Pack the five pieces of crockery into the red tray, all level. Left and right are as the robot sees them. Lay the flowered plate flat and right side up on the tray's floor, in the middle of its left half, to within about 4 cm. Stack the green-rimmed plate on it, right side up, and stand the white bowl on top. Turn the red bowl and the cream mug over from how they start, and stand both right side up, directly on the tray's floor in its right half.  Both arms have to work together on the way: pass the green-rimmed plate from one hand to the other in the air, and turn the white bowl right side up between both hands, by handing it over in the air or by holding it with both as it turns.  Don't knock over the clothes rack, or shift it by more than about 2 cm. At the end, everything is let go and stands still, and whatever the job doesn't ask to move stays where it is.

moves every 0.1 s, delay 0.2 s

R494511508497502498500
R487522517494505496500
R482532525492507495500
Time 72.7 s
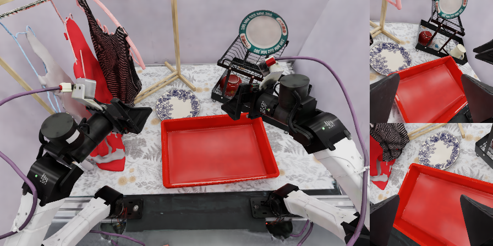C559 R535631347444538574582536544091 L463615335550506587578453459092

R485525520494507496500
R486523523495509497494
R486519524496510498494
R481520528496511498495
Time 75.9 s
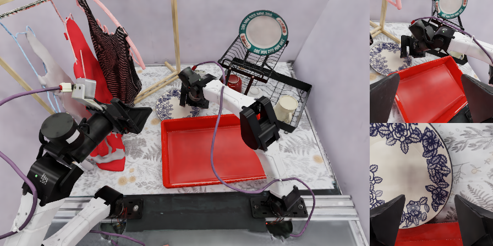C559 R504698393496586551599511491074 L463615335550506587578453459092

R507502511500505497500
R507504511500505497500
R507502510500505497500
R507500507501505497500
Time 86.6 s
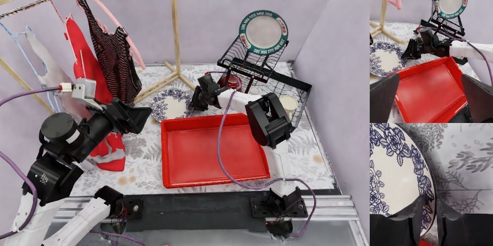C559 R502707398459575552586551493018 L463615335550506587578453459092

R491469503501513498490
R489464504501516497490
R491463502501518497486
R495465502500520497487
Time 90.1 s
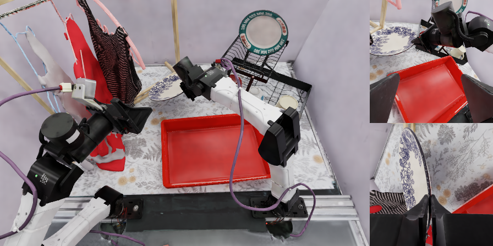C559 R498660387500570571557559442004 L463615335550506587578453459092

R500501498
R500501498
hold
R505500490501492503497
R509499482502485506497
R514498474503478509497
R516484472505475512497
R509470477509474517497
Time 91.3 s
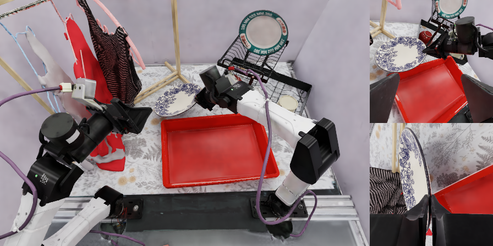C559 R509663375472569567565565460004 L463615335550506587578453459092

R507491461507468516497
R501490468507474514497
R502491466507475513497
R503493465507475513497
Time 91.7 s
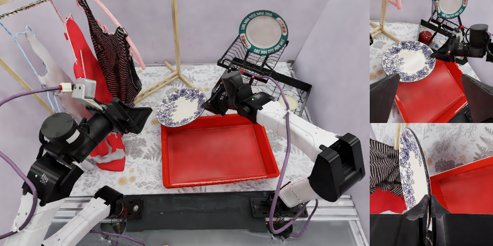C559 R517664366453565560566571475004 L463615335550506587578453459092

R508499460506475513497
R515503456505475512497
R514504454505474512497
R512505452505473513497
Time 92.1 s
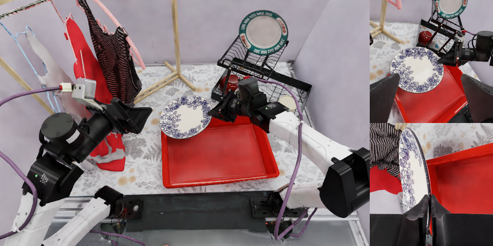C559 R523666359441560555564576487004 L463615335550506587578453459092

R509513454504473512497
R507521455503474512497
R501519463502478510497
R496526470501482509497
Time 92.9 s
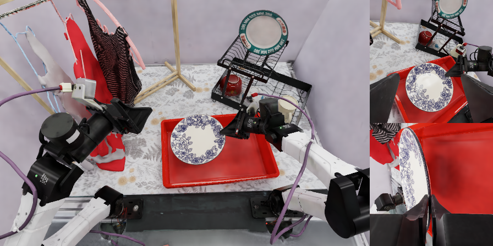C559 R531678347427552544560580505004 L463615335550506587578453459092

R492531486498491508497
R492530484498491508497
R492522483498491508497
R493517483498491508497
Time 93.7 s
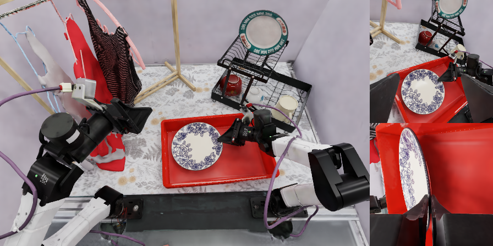C559 R531695348426551543559580508004 L463615335550506587578453459092

R494512479496492507497
R494510479495492507497
R494510479495492507497
R495510478494493506531
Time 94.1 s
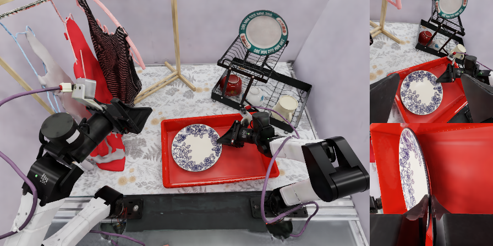C559 R531698348425550543559580509004 L463615335550506587578453459092

R496511478494493505531
R498511477493494505527
R499515475491494503500
R500517474490495502500
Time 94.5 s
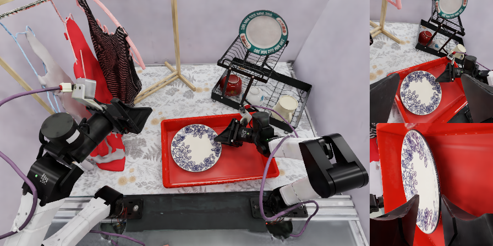C559 R529697349422546543556582513033 L463615335550506587578453459092

R501517474490495502500
R501518474490495502500
R500516476490495502500
R499510483493496501500
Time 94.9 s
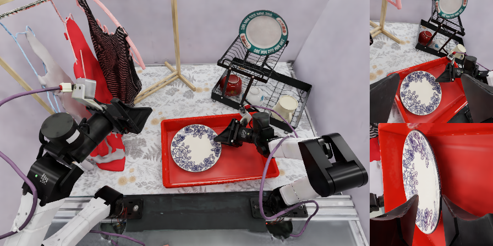C559 R530698347422546542555583512034 L463615335550506587578453459092

R498502491496497501500
R499500495
R500501497
R500501498
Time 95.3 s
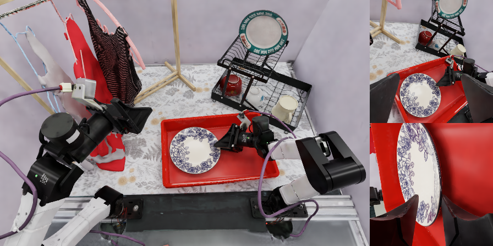C559 R529700343420547537553584509034 L463615335550506587578453459092

hold
hold
hold
R501499502
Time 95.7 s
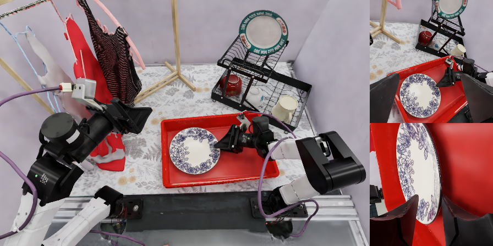C559 R529701342419547536553584508034 L463615335550506587578453459092

R501499502
R501498502
R500498502
R500498502
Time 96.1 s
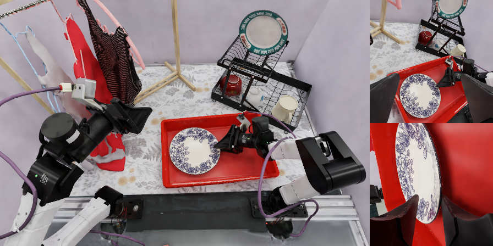C559 R529701342419548535553584508034 L463615335550506587578453459092

R500498502
R500498503
R500499503
R500499502
R501500502
R500499502
R510493504
R520487505
R527475507502500499500
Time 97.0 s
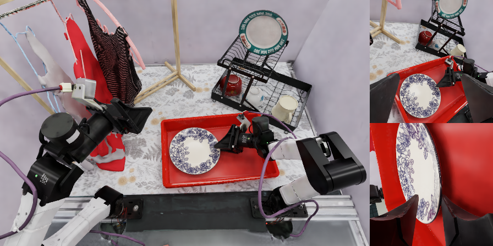C559 R530700342419548535553584508034 L463615335550506587578453459092

R527467506504499499500
R519453498506497498500
R513444491507497496500
R511437490508497495505
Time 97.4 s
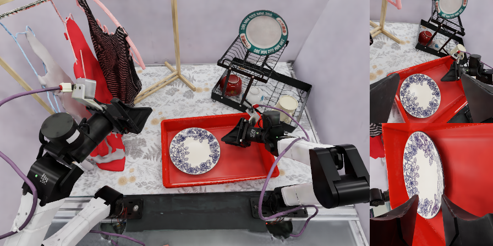C559 R537691347421545542554584512034 L463615335550506587578453459092

R512434492509498494505
R519444500509500494506
R524454507509501493500
R532463518511502493505
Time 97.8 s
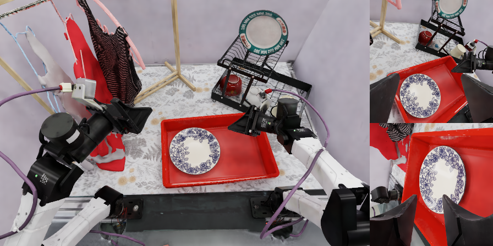C559 R541667348422539550556578528039 L463615335550506587578453459092

R537465528515501492500
R540465535518500492505
R541466540520499492500
R540465541522499492500
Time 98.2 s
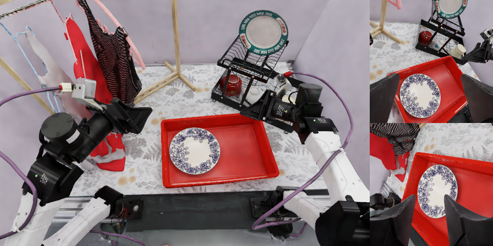C559 R551652355428534560563568537044 L463615335550506587578453459092

R540463542524499492500
R540460544526499492505
R541456547528499491505
R542455548529499491506
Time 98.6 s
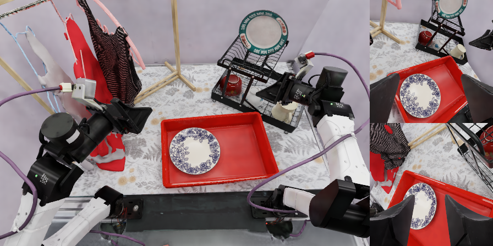C559 R566639369433524570569553549047 L463615335550506587578453459092

R542454549529499491500
R538462546527499492505
R533470544524499493500
R528477540522500494500
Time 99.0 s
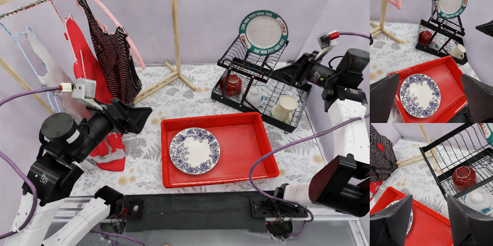C559 R577628381435512575573536558052 L463615335550506587578453459092

R525483541520500494500
R525487544520502495500
R524490545519502495500
R524497547519503496500
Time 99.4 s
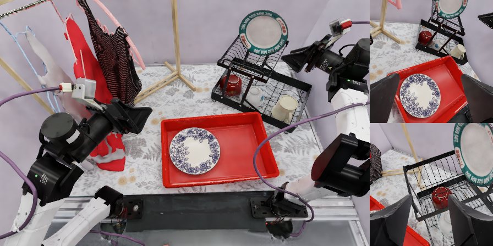C559 R585622393435500576575518564055 L463615335550506587578453459092

R523500548518503496500
R522502547518504496500
R518501538514504498500
R516500533513504498500
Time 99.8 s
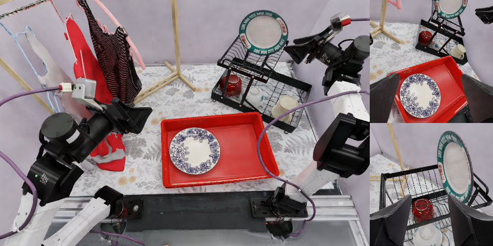C559 R591623407434489575575501566055 L463615335550506587578453459092

R515498529511505499500
R515498529511505500500
R514502528508505501500
R514505525506506502500
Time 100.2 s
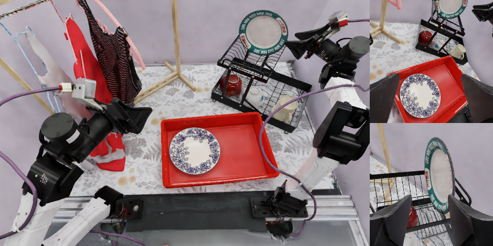C559 R594623414434483573575489566055 L463615335550506587578453459092

R513506523504506503500
R511504520503505503500
R511504520503505503500
R510505521502505504500
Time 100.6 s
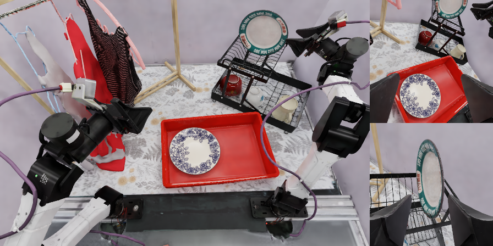C559 R596624418434480572575484564055 L463615335550506587578453459092

R511507521502505504500
R510508519500505505500
R508507516499505505500
R507506513499505505500
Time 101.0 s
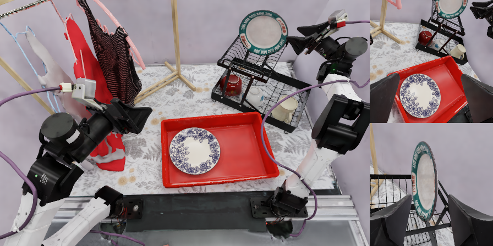C559 R598624421434478572575480563055 L463615335550506587578453459092

R506505512499504505500
R506505512499504505500
R506506512498504505500
R506507511498504505500
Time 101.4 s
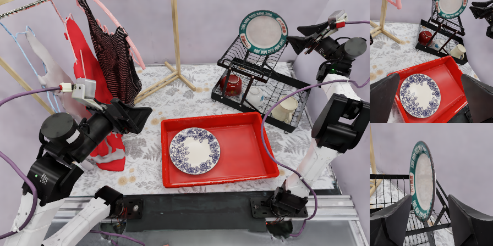C559 R598624421434477572575480563055 L463615335550506587578453459092

R503506508498503504500
R501503504
R499500502
R498500500
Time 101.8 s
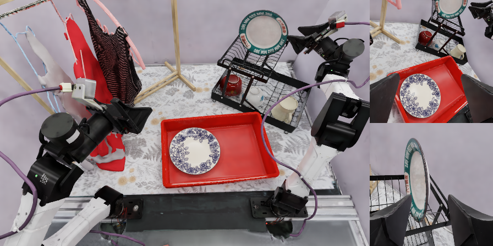C559 R600626424438476575579484560055 L463615335550506587578453459092

hold
hold
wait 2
R491503507499500500483
R483507514498501500483
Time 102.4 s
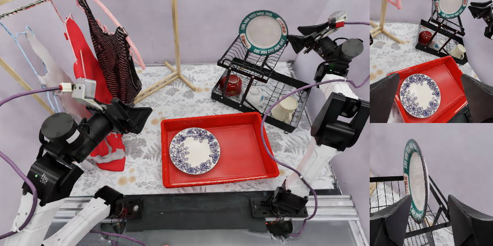C559 R600625424439475575579484559055 L463615335550506587578453459092

R479510522498501500479
R481514527499501500491
R490515524499502500494
R498514519499503500500
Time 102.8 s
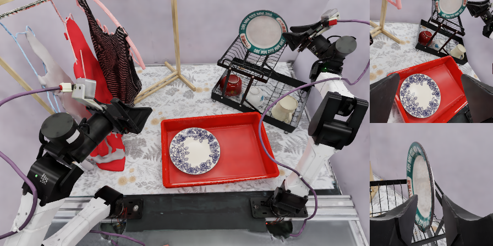C559 R592626429437475574577485561031 L463615335550506587578453459092

R503509511499503499500
R504501505501503498500
R503498502502502498470
R502499501501502498469
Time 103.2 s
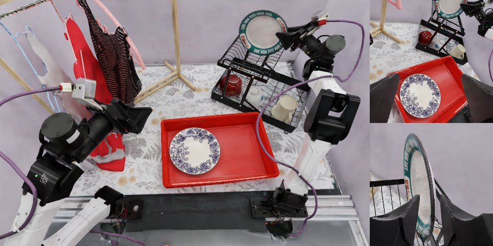C559 R591630433438476575578488561031 L463615335550506587578453459092

R502499501501501499480
R500500500501500498495
R500500499500500499495
R500500499500500499495
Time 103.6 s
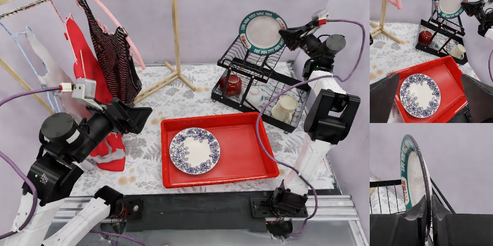C559 R592630434439476576579487559006 L463615335550506587578453459092

R500486499
R500471499
R499457498
R499445496
R498435494505500499495 L505503499504501506500
R498430492506499500495 L511507499509503513500
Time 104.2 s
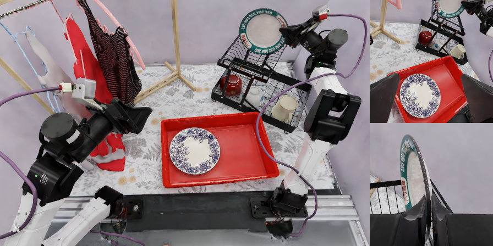C559 R592627435439480577579489560006 L463615335550506587578453459092

R497432489506500500496 L515510499513504519493
R497436488505500501496 L513512502516502523493
R490451477500501503496 L508509504517500522490
R484462467498501505496 L505506506517498520495
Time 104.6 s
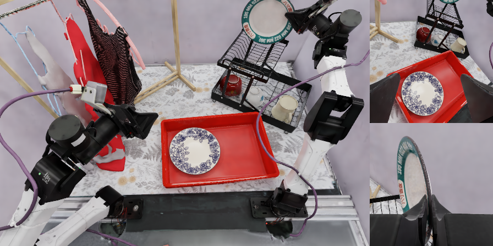C559 R592612435439479576579487560005 L468617333555507583579463451088

R479470459496502506496 L503505507516498518500
R474462448498503507496 L504505507515498517500
R479450455504503504496 L501503507511498512500
R480443452507504504496 L503503506511498512500
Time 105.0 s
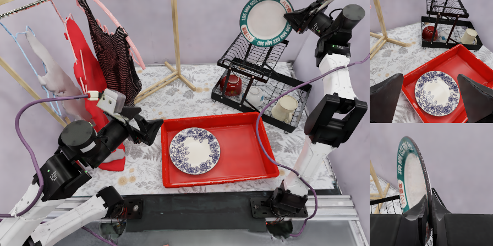C559 R588613430439487578579498561005 L471620332557506582582484444081

R481446452506504505496 L505504505510499513500
R486460460504504505496 L505505504509499511500
R482464457502504506496 L507506504509500513492
R480463455502504506496 L506507505510499513492
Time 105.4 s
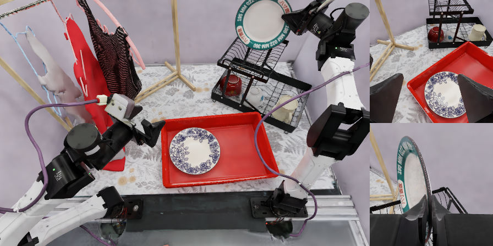C559 R582606419441488580580502560005 L473621333557505582582498443081

R478466450500505508496 L508507503511500515494
R482464456502504506496 L507506503510500512500
R481462455502504507496 L506506504510500513500
R480465455501504507496 L506506504511500513500
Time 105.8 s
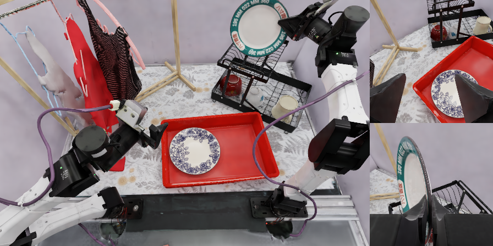C559 R576604410443492582581510558005 L476623332559505581580511441074

R479473454498505509496 L509507503512501515500
R475480452496504510496 L511509502513502517493
R473483452495504512496 L511509502514501518493
R477485457496505511496 L509507502513501516494
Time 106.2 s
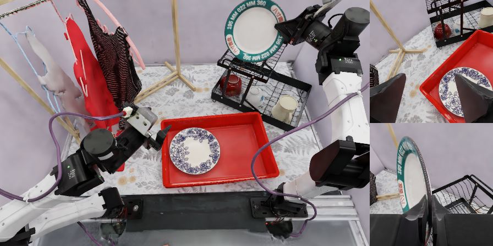C559 R569601399446495584582517554005 L478624332560505580576526441073

R477492462494505513496 L509506502513501516495
R478497466493506514496 L509506503514501517500
R481500472494506514496 L509506502513501516500
R479503474493506515496 L510508502513501516500
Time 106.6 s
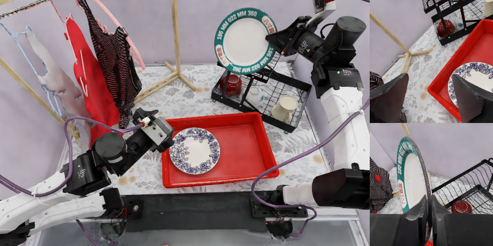C559 R559604386448503586582531549005 L483627332562507578568545442063

R479503476493507515496 L510508502513501517500
R480501478494507515496 L509507502513501516500
R479501476494507517496 L509506501513502516493
R479501477494507518496 L509506500514502516493
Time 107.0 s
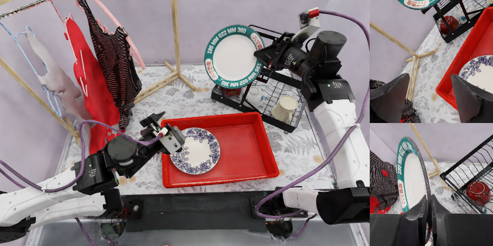C559 R551613379452514586581544538005 L487631332564510577557561445063

R480498479495507518496 L509506500513502515494
R478498479495507519496 L510508500513502516495
R477498480495508520496 L510508501513502516500
R478497482496508520496 L509507501513501515500
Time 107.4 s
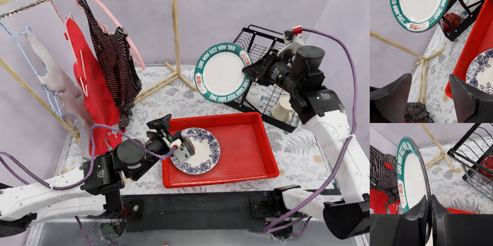C559 R544623371454525585579555526005 L490633331565511575545574450055

R477497482495508521496 L510507501513502516500
R478495484495508522496 L510507500513502516500
R479493486496508522496 L509506500512502515500
R485486491500507520496 L506504500510501511500
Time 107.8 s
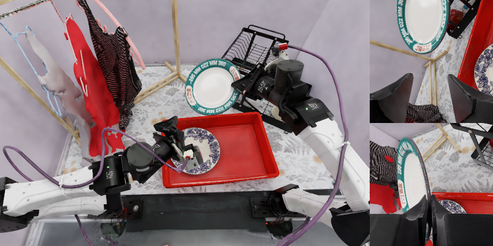C559 R536632364457535583576564513005 L494635331566513574531585457052

R487482494502507519496 L505504501509501510493
R489479496503507519496 L504503501508500508493
R487478496504506518496 L504504501507500508494
R487477496504505518496 L504505500506500507500
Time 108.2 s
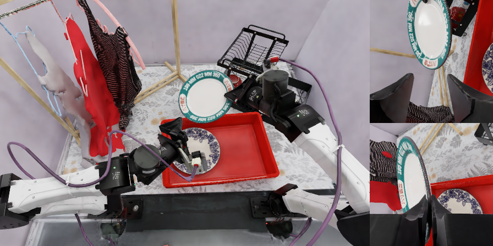C559 R532638361459541582573568503005 L496636331566514574523590463048

R488476498505504517496 L503504500505500506500
R490474500506504517496 L502504500505500505500
R491474500506504517496 L502504500504500505500
R490473500506504517496 L502504500504500505500
